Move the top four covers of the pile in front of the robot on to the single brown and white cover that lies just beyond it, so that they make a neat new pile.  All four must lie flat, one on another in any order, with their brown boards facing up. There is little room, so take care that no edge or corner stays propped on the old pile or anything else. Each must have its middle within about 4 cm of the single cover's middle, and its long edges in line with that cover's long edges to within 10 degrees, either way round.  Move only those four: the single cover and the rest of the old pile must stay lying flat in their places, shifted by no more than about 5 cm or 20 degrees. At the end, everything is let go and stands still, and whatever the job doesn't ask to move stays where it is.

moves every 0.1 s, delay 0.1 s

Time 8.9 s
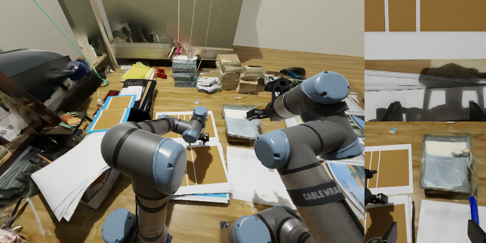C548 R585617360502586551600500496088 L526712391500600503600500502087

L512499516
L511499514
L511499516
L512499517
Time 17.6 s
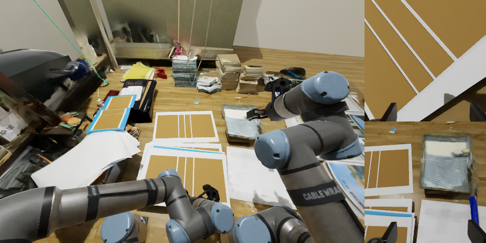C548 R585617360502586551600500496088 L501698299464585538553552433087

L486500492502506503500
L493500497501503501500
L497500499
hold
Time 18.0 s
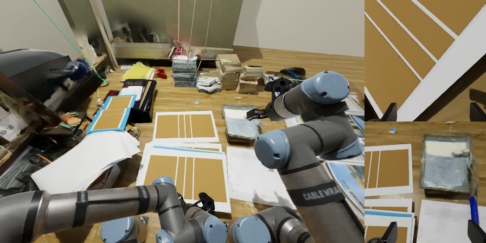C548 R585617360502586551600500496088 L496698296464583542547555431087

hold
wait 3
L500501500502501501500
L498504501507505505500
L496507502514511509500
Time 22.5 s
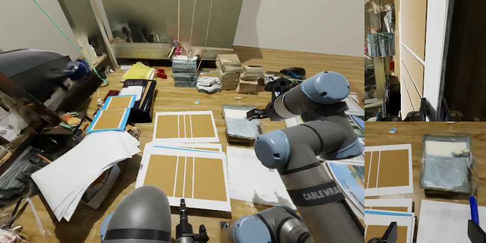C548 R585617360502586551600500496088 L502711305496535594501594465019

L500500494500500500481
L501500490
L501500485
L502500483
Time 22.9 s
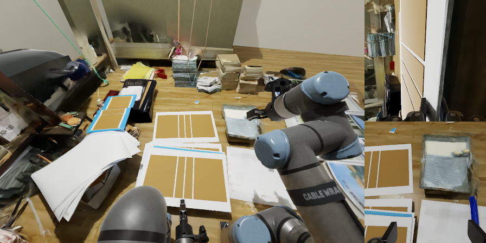C548 R585617360502586551600500496088 L502710304496534594501594466019

L501501486500499500514
L501503490500499500513
L500504494500499500523
L500505497500500499523
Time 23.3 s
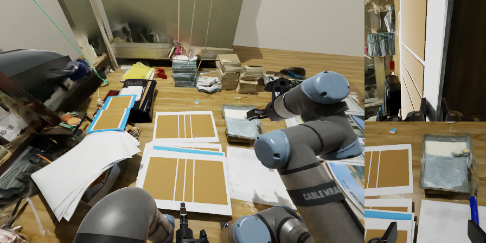C548 R585617360502586551600500496088 L502711300495534594501594466021

L500503502500500499520
L500503507500500500511
L499502511
L499501514
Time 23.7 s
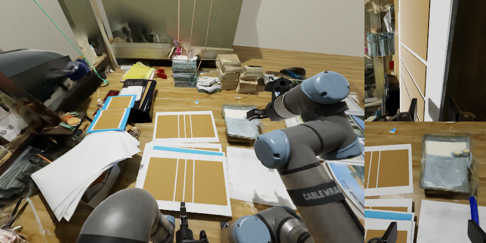C548 R585617360502586551600500496088 L502712300496535594502594465042

L499501515
L499500516
L499500512500500500487
L499500507500500500487
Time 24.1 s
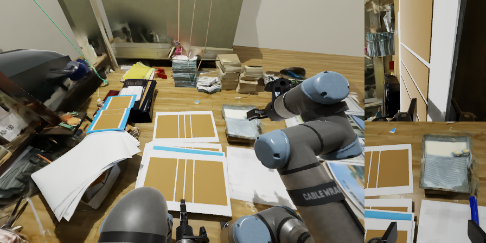C548 R585617360502586551600500496088 L502712304496535594501594465043

L499499503500500500472
L499499500500500500472
L500499498500500500467
L500499498500500500470
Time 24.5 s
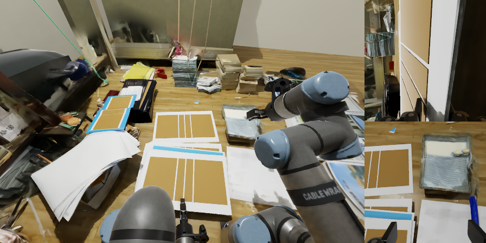C548 R585617360502586551600500496088 L502711305496535594501594465027

L500494498504500500476
L501489498508500500476
L501483499512500500476
L501480500514500500490
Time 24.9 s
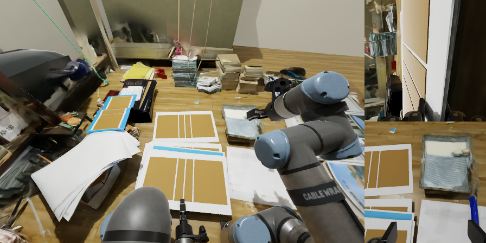C548 R585617360502586551600500496088 L502710304495532595501595468023

L501477500514500500478
L502477501514500500480
L502479500512500500482
L502482500510500500484
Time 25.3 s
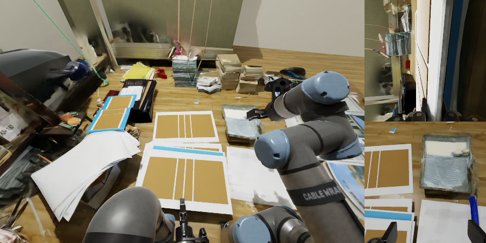C548 R585617360502586551600500496088 L502705304495521598501598479015

L501484500509500500485
L501486500508500499487
L501487500507500499488
L501487500506500499488
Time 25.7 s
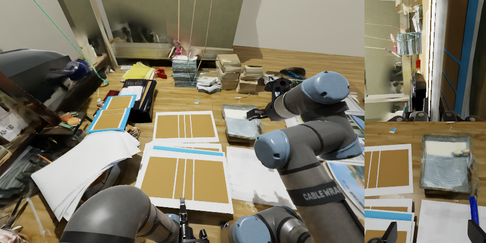C548 R585617360502586551600500496088 L502701304495513599501599487012

L501487500506500499490
L502487500505500499490
L502490500504500499490
L502493500
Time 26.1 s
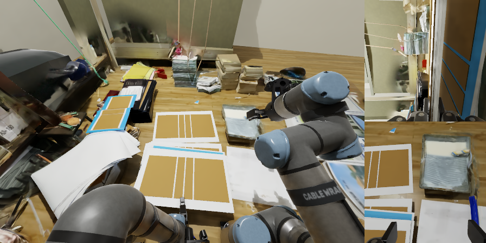C548 R585617360502586551600500496088 L502698304495508600501600492012

L501496500
L501498500
hold
hold
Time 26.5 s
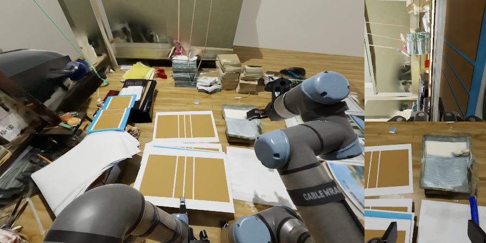C548 R585617360502586551600500496088 L502697304495506600502600494012

hold
hold
hold
hold
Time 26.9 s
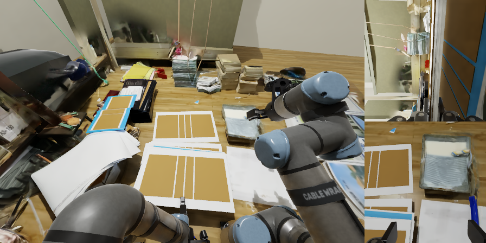C548 R585617360502586551600500496088 L502697304495506600502600494012

L504498505501500500490
L515492520504499499490
L531484542507497499490
L546478570509496498490
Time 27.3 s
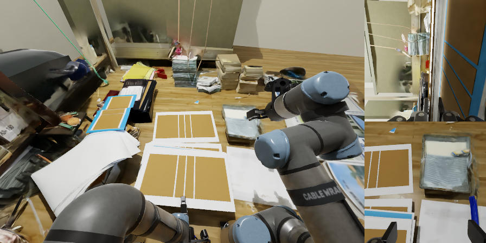C548 R585617360502586551600500496088 L503696306495505600503600495012

L555476598509496498490
L556479623508496498490
L542486603505497499490
L534493613502497498490
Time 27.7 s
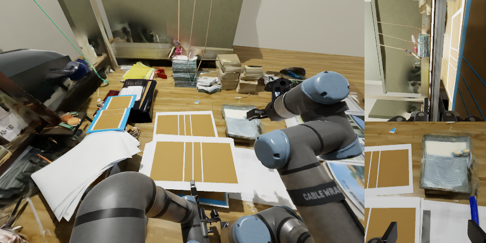C548 R585617360502586551600500496088 L516690326492497600504600503012

L523500615499497498490
L514504612497498497490
L507506595496498497490
L502505566496499498490
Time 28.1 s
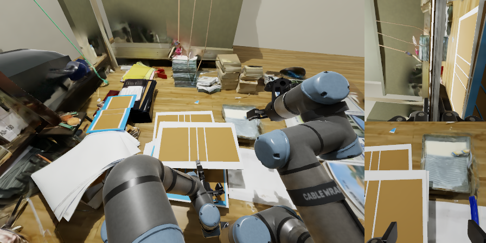C548 R585617360502586551600500496088 L524689353489497599506600504012

L499504540497499498490
L499503521
L499502510
L499501505
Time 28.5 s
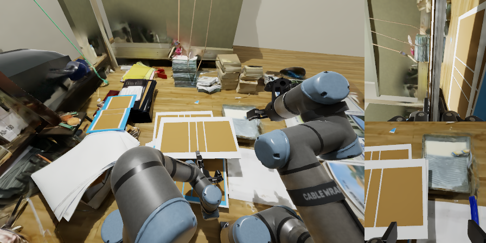C548 R585617360502586551600500496088 L524690365489499599507600501012

L499501503
hold
hold
hold
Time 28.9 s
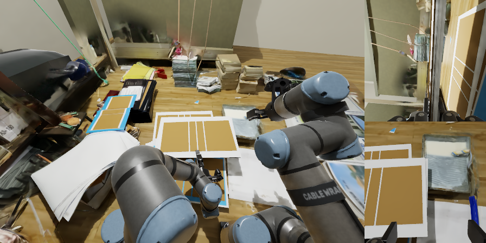C548 R585617360502586551600500496088 L524691366489500599508600501012

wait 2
L499499511
L496499541500500501490
L488500582500500502490
L474500620499500503490
L475501605499500503490
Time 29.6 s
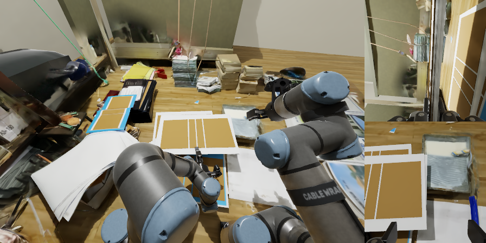C548 R585617360502586551600500496088 L523691375488500599507600501012

L460501618499500503490
L451501613499501503490
L452501598
L462501571
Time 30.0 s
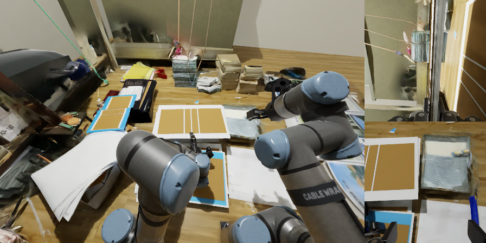C548 R585617360502586551600500496088 L515691403488500599505600500012

L474501544
L486500523
L493500511
L497500505
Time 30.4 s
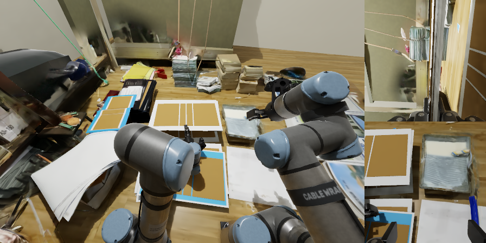C548 R585617360502586551600500496088 L508691417489501599504600500012

L499500503
hold
hold
hold
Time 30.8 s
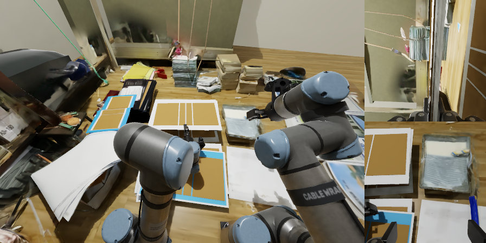C548 R585617360502586551600500496088 L507691418489501599504600500012

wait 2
L500503501496500501490
L500507502493500501490
L500510504490500502490
L500511505489500502490
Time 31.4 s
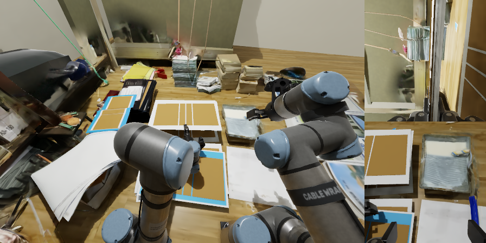C548 R585617360502586551600500496088 L507692418489503599503600497012

L500511507488500502490
L500511507487500502490
L500512507487500502490
L500512507487500502490
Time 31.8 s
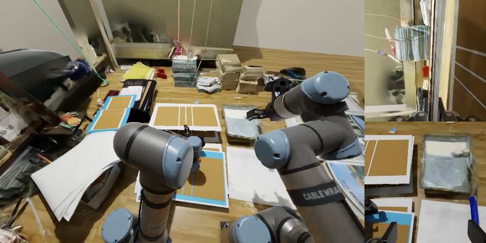C548 R585617360502586551600500496088 L507695419489513599501599487012

L500513507486500502490
L500514507486500502490
L499512506486500500515
L499509504486500499515
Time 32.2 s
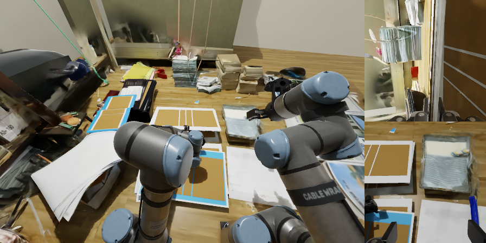C548 R585617360502586551600500496088 L508698421489524596499597476012

L499506503486500497530
L499505502486500497530
L499506497486500496527
L500507492487500496518
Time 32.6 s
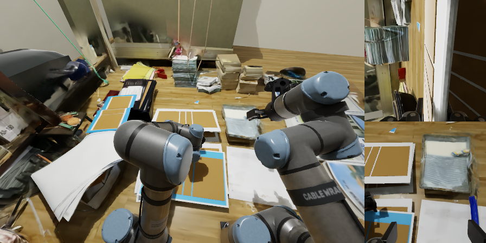C548 R585617360502586551600500496088 L508700422489535593500594465033

L500509487487499496509
L500509484487499496506
L500511483486499496505
L500512483485499496505
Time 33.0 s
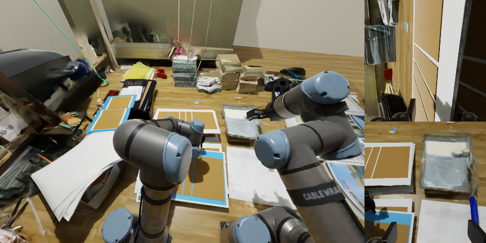C548 R585617360502586551600500496088 L508703419490546588503589454046

L500514486484499496500
L500515488482499497500
L500516488482499497500
L500516486481500498500
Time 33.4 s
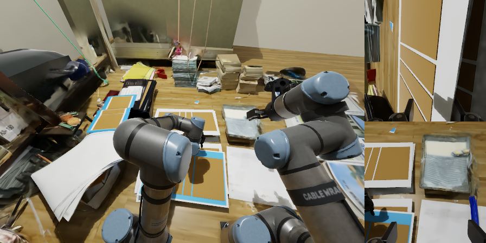C548 R585617360502586551600500496088 L508706416491557582506582443050

L500507489486500498500
L500497492490500499500
L500488495495500499500
L500483497
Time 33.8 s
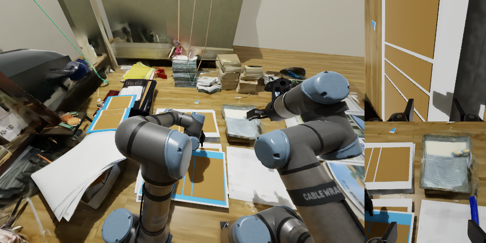C548 R585617360502586551600500496088 L508708413492567574507574433050

L500478498499500500509
L499477498499500500509
L499476498499499500518
L499476498500499500518
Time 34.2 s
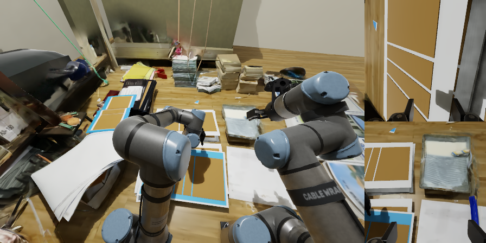C548 R585617360502586551600500496088 L508703413492568573507573432054

L500476498500499500520
L500476497500500500519
L500476497500500500521
L500475497500500500519
